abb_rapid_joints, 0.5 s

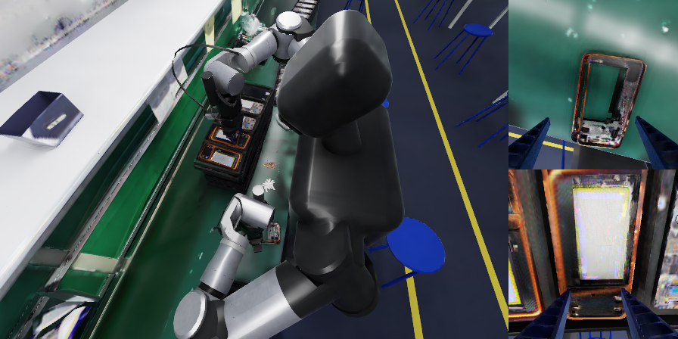R joints -89 -77 72 -114 -100 85 -26, 322 -229 245, 0 -2 -100, -10 -99 2, 56. L joints -58 48 -78 -136 56 88 -33, 166 104 77, 0 0 -100, 36 -93 0, 96. Camera 127 285 884, 12 -50 -86, -97 -23 0
T_ROB_R: MoveAbsJ [-88.6,-77.0,71.9,-113.9,-100.4,85.3,-25.6], vmax, fine, tool0;
T_ROB_R: g_MoveTo 55.6;
T_ROB_L: MoveAbsJ [-58.0,48.3,-78.0,-135.9,55.7,88.1,-32.7], vmax, fine, tool0;
T_ROB_L: g_MoveTo 96.4;

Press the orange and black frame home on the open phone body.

T_ROB_R: MoveAbsJ [-90.3,-76.1,71.3,-110.3,-102.3,87.7,-27.5], vmax, fine, tool0;
T_ROB_R: g_MoveTo 54.7;
T_ROB_L: MoveAbsJ [-58.3,41.3,-83.1,-126.2,52.0,84.5,-23.3], vmax, fine, tool0;
T_ROB_L: g_MoveTo 97.1;
